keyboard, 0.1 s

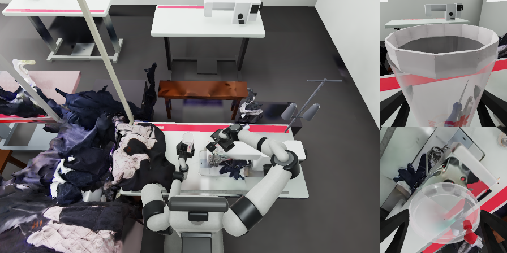R 175 1077 532, 1 100 0, -63 0 78, 84. L -19 1231 629, 27 8 96, 96 1 -27, 72. Camera 1349, 0 85 52, 100 0 0

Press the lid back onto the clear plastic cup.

R> a4 w3 q1 x3 L> x4
